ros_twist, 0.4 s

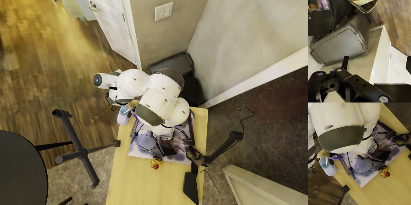R 220 314 99, 27 -25 -93, -3 96 -27, 87. Camera -108 66 1208, 19 3 -98, 13 -99 0

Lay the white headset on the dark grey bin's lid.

twist: {linear: {x: -0.260, y: 0.059, z: 0.088}, angular: {x: 0.37, y: 0.20, z: -0.19}}
gripper: {position: 0.087}
